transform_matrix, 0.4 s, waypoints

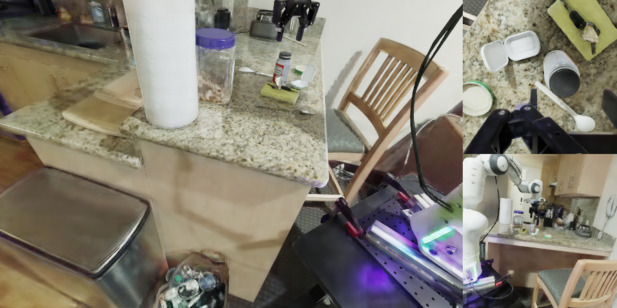R 598 93 148, 0 0 -100, 11 99 0, 69. Camera 33 631 329, 63 -41 -66, -49 -87 8
matrix: -0.994 0.106 -0.002 0.598 0.106 0.994 0.002 0.093 0.003 0.002 -1.000 0.148; gripper: 0.069

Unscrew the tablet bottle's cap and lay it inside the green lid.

matrix: -0.994 0.105 0.000 0.600 0.105 0.994 0.002 0.095 0.000 0.002 -1.000 0.106
